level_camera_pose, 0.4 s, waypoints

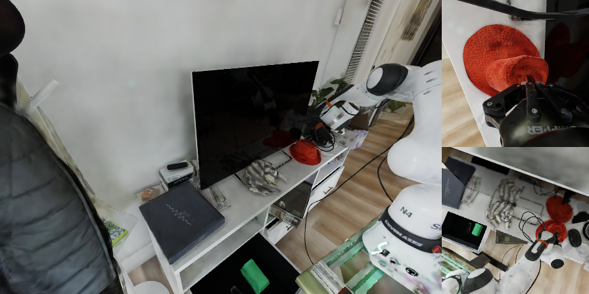R 640 603 1082, -27 88 40, -45 -48 75, 0. Camera 1222, 1 52 85, 100 -2 0
R660651521473588540455452575000

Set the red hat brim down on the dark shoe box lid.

R662653516474587542454451574000
